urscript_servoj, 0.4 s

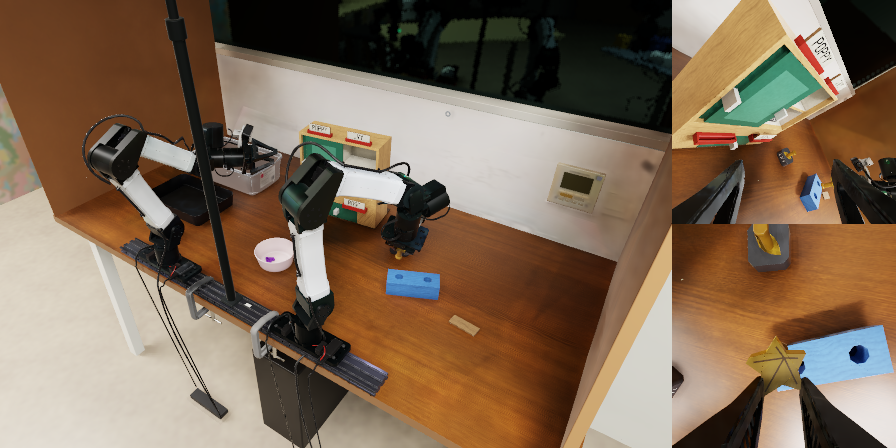R joints -25 86 62 -52 -20 -31, 305 -325 137, 35 22 -91, 19 -97 -17, 27. L joints 2 68 29 29 39 -46, 353 148 249, 78 -62 -13, -29 -54 79, 61. Camera -598 -742 901, 67 47 -57, 57 -82 -1
servoj([-0.4341, 1.5077, 1.0861, -0.9145, -0.3553, -0.5459]) # right
rq_move(180) # right
servoj([0.0338, 1.1862, 0.5112, 0.4986, 0.6736, -0.8002]) # left
rq_move(87) # left

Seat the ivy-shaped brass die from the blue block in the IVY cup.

servoj([-0.4141, 1.3816, 1.0155, -0.8560, -0.6493, -0.2022]) # right
rq_move(255) # right
servoj([0.0440, 1.2554, 0.4439, 0.7487, 0.8739, -0.9915]) # left
rq_move(90) # left
